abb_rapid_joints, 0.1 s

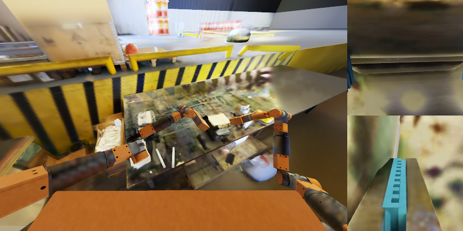R joints 132 -62 -82 -80 43 93 -26, 608 -441 144, 57 29 -77, 38 -92 -7, 0. L joints -139 -119 144 -48 -38 54 19, 568 -245 145, 19 -68 -70, -96 -27 0, 64. Torso joints 137. Base. Camera 59 -1 704, 74 1 -67, 0 -100 -2
T_ROB_R: MoveAbsJ [131.8,-62.4,-82.4,-80.3,43.2,93.2,-25.9], vmax, fine, tool0;
T_ROB_R: g_MoveTo 0.0;
T_ROB_L: MoveAbsJ [-138.8,-119.2,143.8,-47.7,-38.1,54.3,18.6], vmax, fine, tool0;
T_ROB_L: g_MoveTo 64.3;
Set_torso [137.4];
Set_base [0.0,0.0,0.0];

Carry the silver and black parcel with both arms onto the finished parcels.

T_ROB_R: MoveAbsJ [131.3,-62.3,-82.3,-80.1,43.5,92.8,-26.6], vmax, fine, tool0;
T_ROB_L: MoveAbsJ [-138.8,-119.8,143.8,-46.7,-38.1,53.5,19.0], vmax, fine, tool0;
T_ROB_L: g_MoveTo 64.4;
